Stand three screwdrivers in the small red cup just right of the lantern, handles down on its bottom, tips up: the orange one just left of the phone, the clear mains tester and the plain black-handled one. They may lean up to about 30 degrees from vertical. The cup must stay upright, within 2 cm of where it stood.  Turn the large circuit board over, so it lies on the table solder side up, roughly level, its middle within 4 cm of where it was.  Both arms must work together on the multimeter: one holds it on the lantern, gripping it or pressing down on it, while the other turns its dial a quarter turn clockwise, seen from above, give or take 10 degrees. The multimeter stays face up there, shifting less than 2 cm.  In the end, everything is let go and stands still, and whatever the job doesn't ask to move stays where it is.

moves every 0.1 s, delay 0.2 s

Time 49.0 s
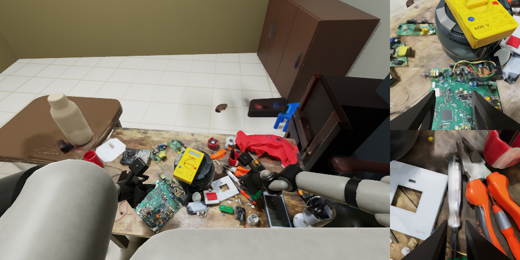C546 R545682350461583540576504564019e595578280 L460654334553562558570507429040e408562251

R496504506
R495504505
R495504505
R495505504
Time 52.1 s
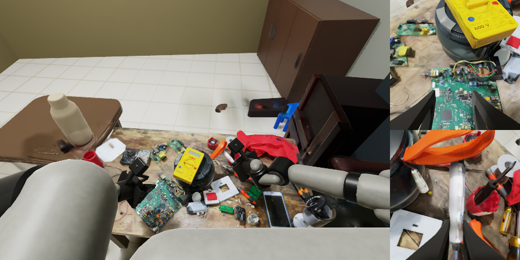C546 R537662360469571563577480561014e596578279 L460654334553562558570507429040e408562251

R504483494508504484490
R502491486505503484490
R499487491505503484490
R502482499506504486490e483521487
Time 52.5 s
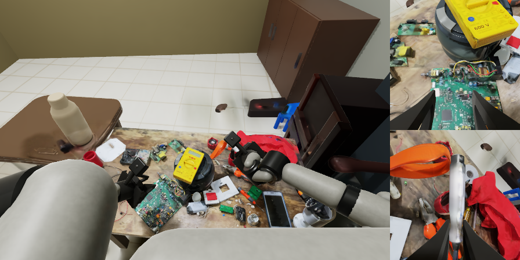C546 R540652362490568573571454553014e595588270 L460654334553562558570507429040e408562251

R502481502507504488490e485516491
R499491499503494484490
R497501495498484478490
R502501499497477469490
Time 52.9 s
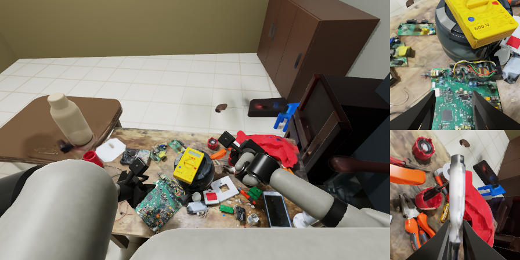C546 R541645362505561579561435546014e590594267 L460654334553562558570507429040e408562251

R510493508500475463490e512461532
R508491509500473462490e506457533
R505494505500473464490
R506494506500473463490
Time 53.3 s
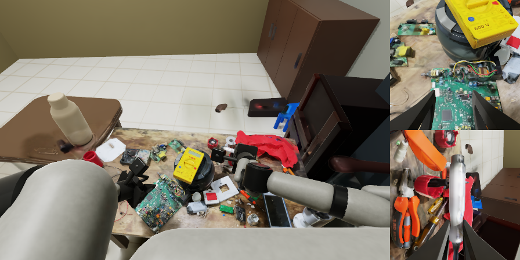C546 R539647360505563578511422562014e593582277 L460654334553562558570507429040e408562251

R506489511501473463490
R499486512501473464490
R498488511501472465490
R496490509500471465490
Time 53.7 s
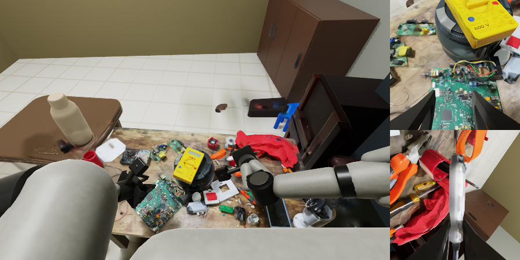C546 R542648358507563577449436557014e591564289 L460654334553562558570507429040e408562251

R497490508500472464490
R496490509501475469490
R495491508501478474490
R497500510501488485490
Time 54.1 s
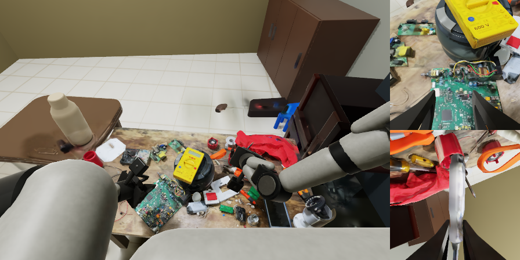C546 R542647359507562578408474529014e582549298 L460654334553562558570507429040e408562251

R500508511501496495490e503511498
R499511510e509518496
R504512500
R508512498
